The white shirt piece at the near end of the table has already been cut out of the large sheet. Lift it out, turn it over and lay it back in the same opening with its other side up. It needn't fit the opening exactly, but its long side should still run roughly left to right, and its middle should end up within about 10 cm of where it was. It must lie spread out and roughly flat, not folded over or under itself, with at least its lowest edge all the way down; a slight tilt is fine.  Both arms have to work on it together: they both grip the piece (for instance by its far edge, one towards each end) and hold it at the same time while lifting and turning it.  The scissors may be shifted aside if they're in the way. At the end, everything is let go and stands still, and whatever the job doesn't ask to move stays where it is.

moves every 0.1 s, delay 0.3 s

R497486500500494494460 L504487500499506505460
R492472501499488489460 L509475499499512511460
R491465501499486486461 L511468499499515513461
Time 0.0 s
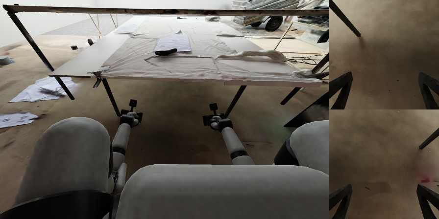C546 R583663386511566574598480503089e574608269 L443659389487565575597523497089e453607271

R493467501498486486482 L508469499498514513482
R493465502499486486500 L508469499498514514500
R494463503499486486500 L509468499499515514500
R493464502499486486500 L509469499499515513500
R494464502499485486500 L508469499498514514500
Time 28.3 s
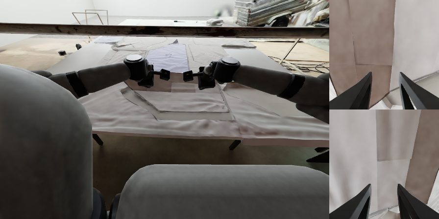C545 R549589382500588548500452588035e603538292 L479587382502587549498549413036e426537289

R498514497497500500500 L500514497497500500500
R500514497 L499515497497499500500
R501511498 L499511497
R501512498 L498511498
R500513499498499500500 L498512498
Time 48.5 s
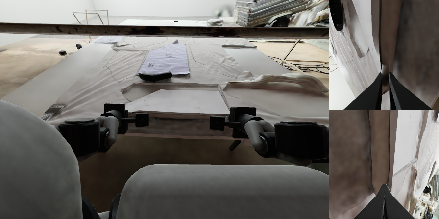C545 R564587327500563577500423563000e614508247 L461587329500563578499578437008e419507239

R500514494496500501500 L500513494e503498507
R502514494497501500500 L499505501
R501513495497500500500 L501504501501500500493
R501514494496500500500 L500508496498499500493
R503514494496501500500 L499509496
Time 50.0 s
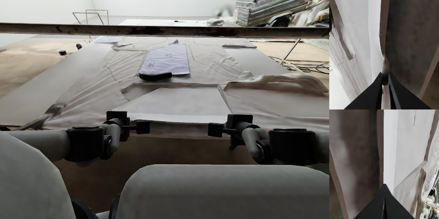C545 R564594324499566575500425566000e614510250 L461594326500566575500575434008e419508243

hold
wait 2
R499501499499500500524 L500501500500500500517
R499502499499500500524 L500502500500500500517
R500499496496500500518 L500499492496501500514
R500495493492500500500 L501495484492501499500
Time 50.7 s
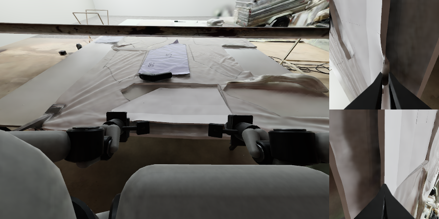C545 R564594323500567575501425567003e614510250 L461594325500566575500575434009e419508242

R499480489489499500500 L502480482489500499500
R497467487488499500500 L503468485488501499500
R498457495489499500500 L503460492488501500500
R497452502491499500500 L500458498488500500500
R498469503496499499500 L503471502495501500500
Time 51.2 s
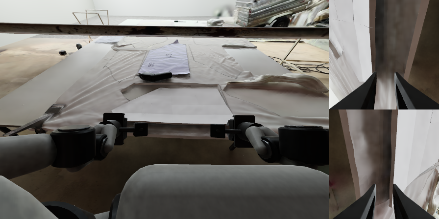C545 R565593318500578562501438578023e612506242 L460592319500577564500564423024e421506232

R497486503 L503489501
R497499499 L505502497
R497500499 L504499499
R497499499 L503499499
R497498500 L504499499
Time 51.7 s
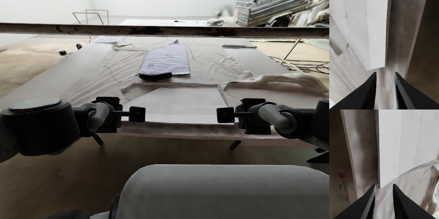C545 R565580318500584554501446584023e608502227 L460580318499584554500554416024e424506219

R497499499 L504499499
L502500499
hold
hold
hold
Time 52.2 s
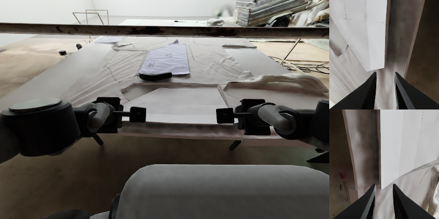C545 R564580317500585553500447585023e608502227 L460580317499584554500554416024e424506219

hold
hold
hold
hold
hold
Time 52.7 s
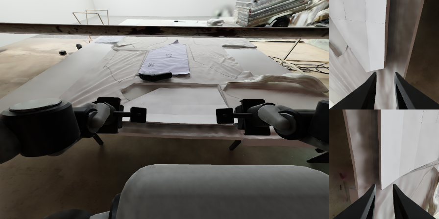C545 R564580317500585553500447585023e608502227 L461580317500584554500554416024e424506219

hold
hold
hold
hold
hold
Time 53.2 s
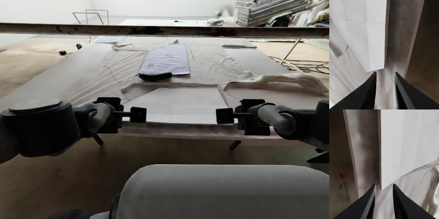C545 R564580317500585553500447585023e608502227 L461580317500584554500554416024e424506219

hold
hold
hold
hold
hold
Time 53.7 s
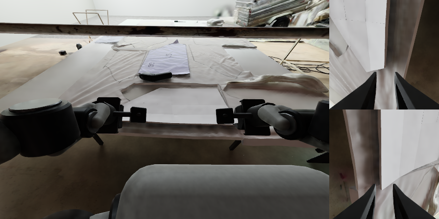C545 R564580317500585553500447585023e608502227 L461580317500584554500554416024e424506219

done
